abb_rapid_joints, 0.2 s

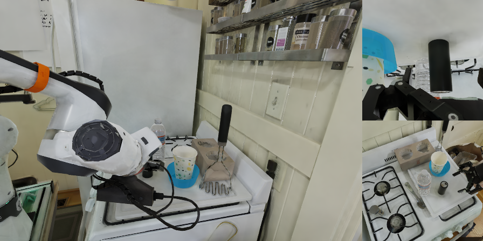R joints 46 -50 -85 -165 1 155 -94, 400 -26 142, 40 65 -65, -85 53 0, 86. Camera 259 -536 493, 45 83 -32, 89 -46 6
MoveAbsJ [46.1,-49.8,-84.6,-164.9,0.8,155.3,-93.6], vmax, fine, tool0;
g_MoveTo 86.5;

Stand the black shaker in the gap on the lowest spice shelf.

MoveAbsJ [56.5,-54.5,-93.3,-164.8,2.7,162.9,-97.7], vmax, fine, tool0;
